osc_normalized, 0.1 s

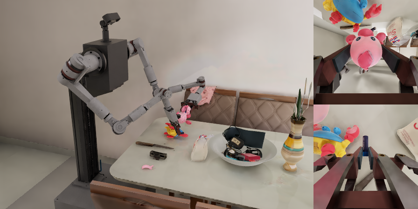R 470 40 86, 27 26 -93, 69 -72 0, 13. L 472 212 173, -15 -95 -29, 99 -16 0, 64. Camera 944 -1678 926, -32 88 -34, 94 34 0

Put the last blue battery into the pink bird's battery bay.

[-0.022, 0.012, 0.207, -0.019, 0.010, 0.164, 0.76, 0.000, 0.000, 0.000, 0.000, 0.000, 0.000, 0.44]
